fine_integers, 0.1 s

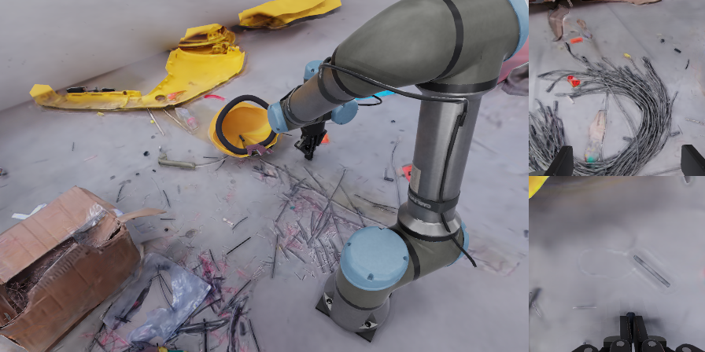R 326 -747 15, 1 1 -100, -22 -97 -1, 6. L 378 433 435, 52 0 -86, -2 -100 -2, 87. Camera -16 7 795, 39 -56 -73, -83 -56 -1
32614,-74674,1525,-31161,3520,-71,637,37808,43330,43465,-30173,332,-8370,8732

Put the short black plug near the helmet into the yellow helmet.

32504,-74764,2273,-31156,3540,-62,493,37807,43330,43465,-30173,332,-8370,8735
